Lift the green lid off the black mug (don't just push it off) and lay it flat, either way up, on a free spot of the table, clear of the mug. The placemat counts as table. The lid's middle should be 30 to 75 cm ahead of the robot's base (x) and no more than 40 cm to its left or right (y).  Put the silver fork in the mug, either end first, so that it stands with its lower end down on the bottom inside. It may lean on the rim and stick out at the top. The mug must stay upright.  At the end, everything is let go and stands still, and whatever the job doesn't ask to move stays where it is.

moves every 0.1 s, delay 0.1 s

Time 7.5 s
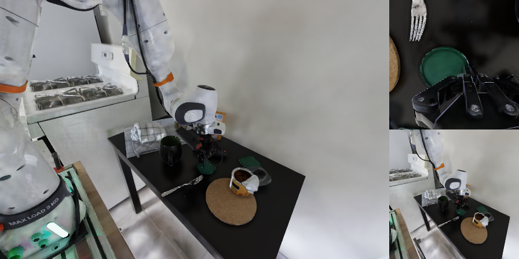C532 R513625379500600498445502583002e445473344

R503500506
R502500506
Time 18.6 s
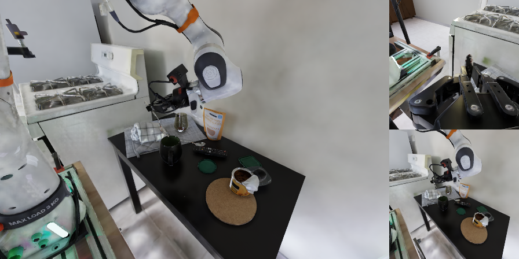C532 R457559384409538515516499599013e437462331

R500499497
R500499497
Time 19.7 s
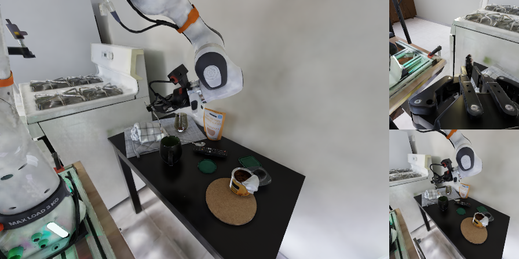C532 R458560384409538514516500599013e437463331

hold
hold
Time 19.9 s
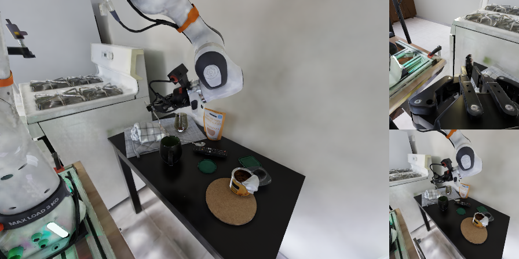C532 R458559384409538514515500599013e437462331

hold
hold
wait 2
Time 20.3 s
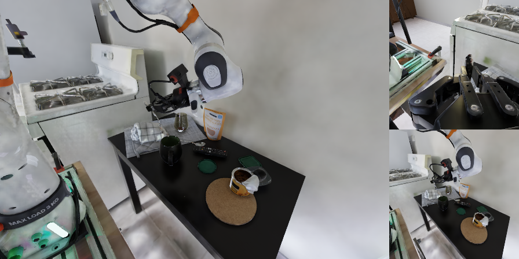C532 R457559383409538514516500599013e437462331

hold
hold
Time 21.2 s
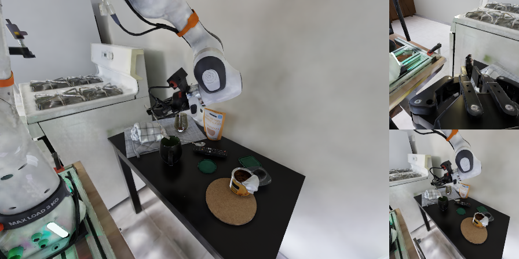C532 R457563383409539515516499599013e437463331

R516565502
R517563504
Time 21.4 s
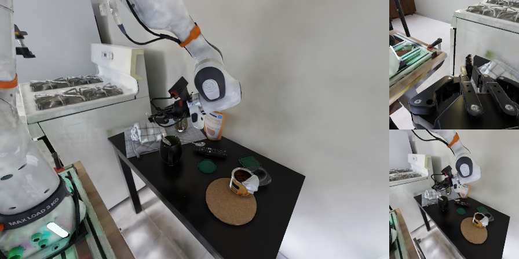C532 R458573382409540514515499599013e441466336

R517552507
R515542508
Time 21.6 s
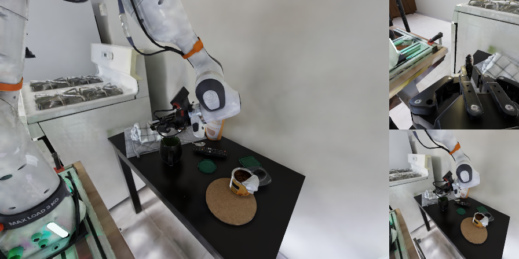C532 R460581381409539514515500599013e445470339

R513529509
R511519510
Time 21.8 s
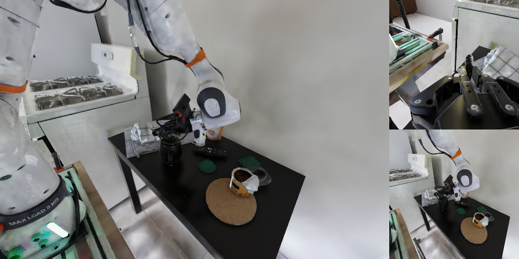C532 R461587380409539513515500599013e447474342

R509513510
R507510509
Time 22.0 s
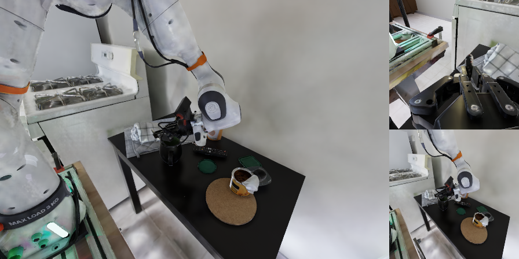C532 R461589381409539513514500599013e449475343

R506508509501502501523
R506507508501502501523
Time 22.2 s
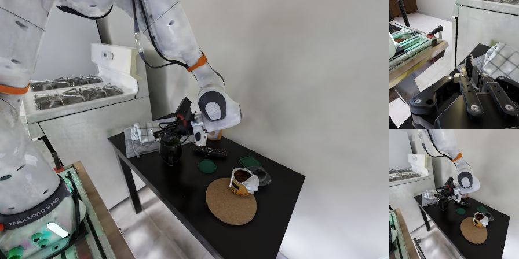C532 R462589381409539513514500599013e449476343

R506507508501502501523
R506507508501502501515
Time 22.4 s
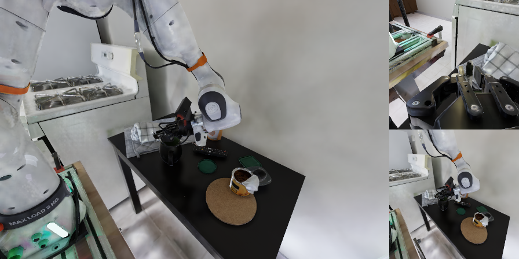C532 R462589381409539513514500599025e449476343

R508498508501502497506
R509488506500502493500
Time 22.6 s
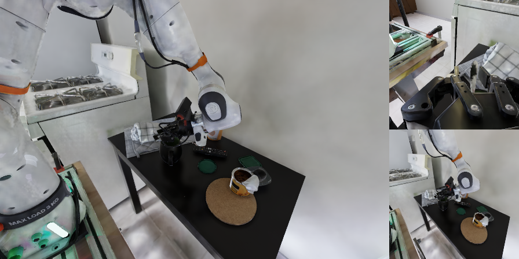C532 R462590381409539514515500599036e449476343

R510470503497501483500
R510451501495501474500
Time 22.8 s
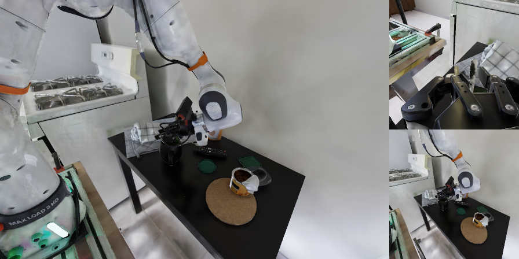C532 R464590382410542515515498599036e448475342

R505445498494501474500
R498445496495502478500
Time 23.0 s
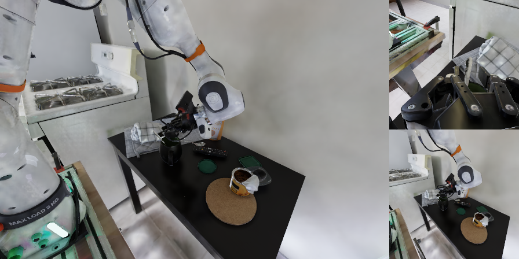C532 R467587383414549514515498599036e446472341

R491462494497502486500
R490482491497502493500
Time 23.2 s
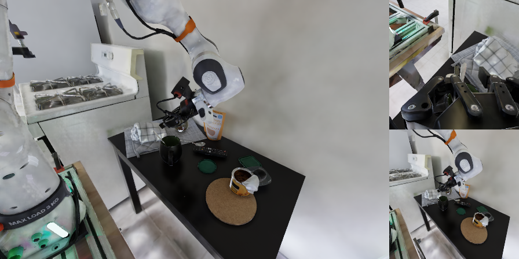C532 R469576385422561513514497599036e437463333

R490498491497502497500
R492505492496502499500
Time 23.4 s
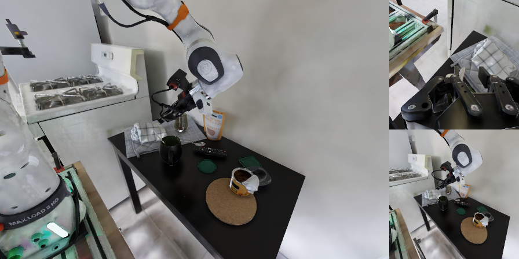C532 R468572384425564514515496599036e433460329

R494506494496501500500
R495504495496501500500
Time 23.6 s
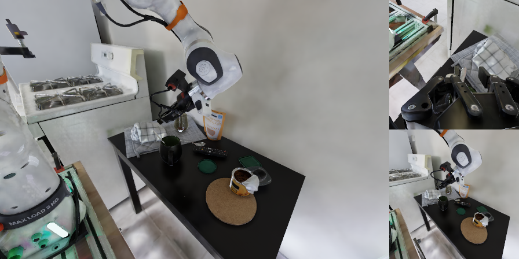C532 R468573383425564514516496599036e432460328

R497502497497500499500
R498500498
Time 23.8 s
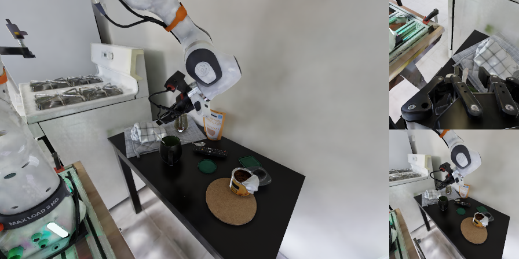C532 R467573383425564514516498599036e432460328

R499498499
R499497499
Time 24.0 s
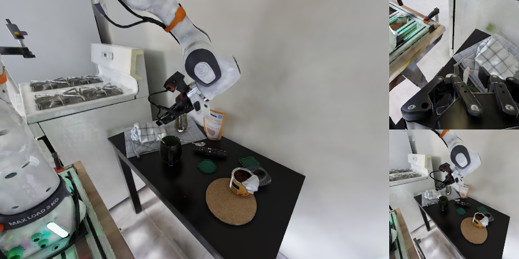C532 R467574382425565513516499599036e432460328

R500497499
R500498499
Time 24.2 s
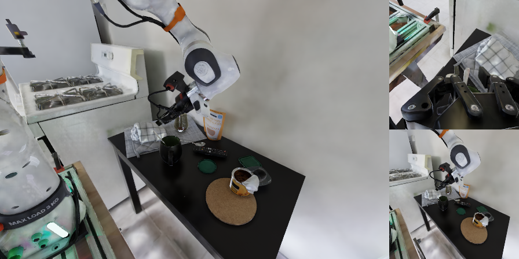C532 R467574382425565512516499599036e432459328

hold
hold
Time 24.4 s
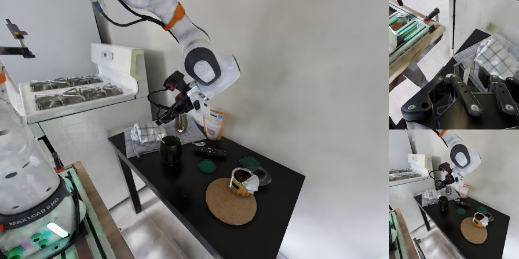C532 R467573382425565513516499599036e432459328

hold
hold
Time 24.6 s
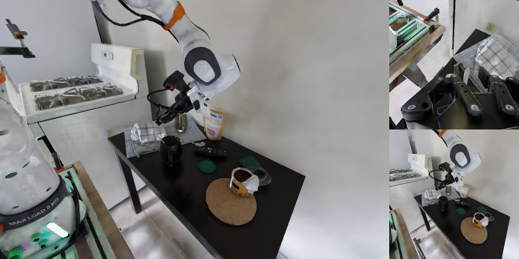C532 R466573382425565513516499599036e431459327

hold
hold
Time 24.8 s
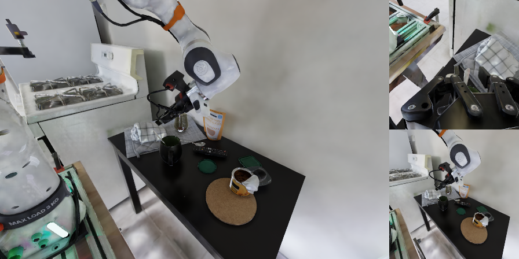C532 R466573382425565513516499599036e431459327

hold
hold
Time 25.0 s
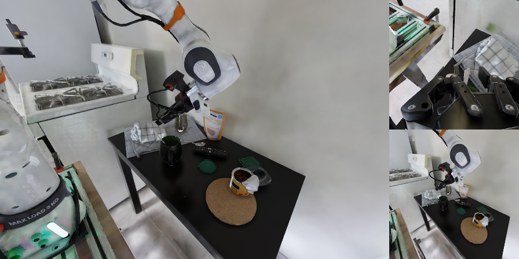C532 R466573382425565513516499599036e431459327

hold
hold
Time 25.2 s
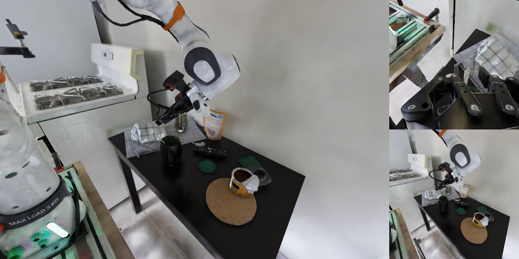C532 R466573382425565513516499599036e431459327

hold
hold
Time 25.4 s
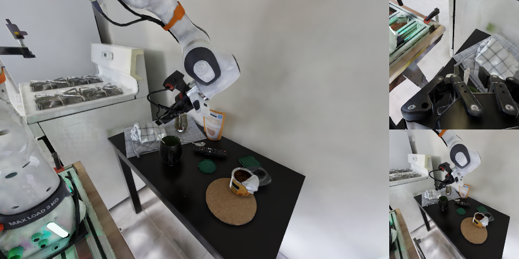C532 R466573382425565513516499599036e431459327

hold
hold
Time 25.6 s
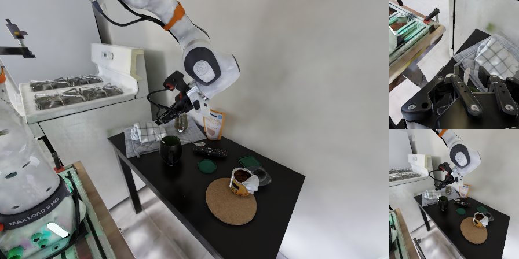C532 R466573382425565513516499599036e431459327

done
